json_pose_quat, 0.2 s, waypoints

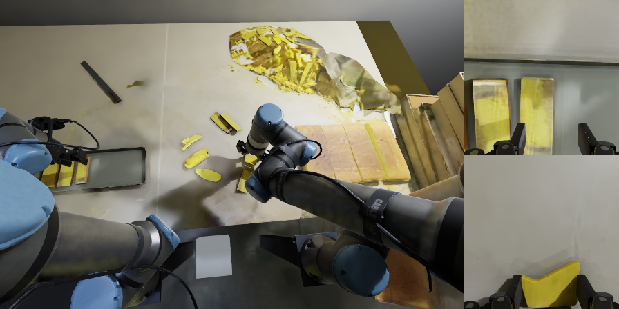R 394 -114 24, -1 0 -100, -41 -91 0, 55. L 400 553 69, -1 0 -100, 6 -100 0, 53. Camera 130 20 765, 36 -7 -93, -8 -100 4
{"right": {"position": [0.394, -0.114, 0.024], "rotation": [0.000, -0.977, 0.211, 0.004], "gripper": 0.055}, "left": {"position": [0.400, 0.553, 0.069], "rotation": [0.000, 1.000, 0.029, -0.003], "gripper": 0.053}}

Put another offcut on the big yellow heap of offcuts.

{"right": {"position": [0.401, -0.116, 0.054], "rotation": [0.002, -0.978, 0.206, 0.002], "gripper": 0.016}, "left": {"position": [0.416, 0.500, 0.075], "rotation": [-0.010, 0.998, 0.059, -0.007]}}
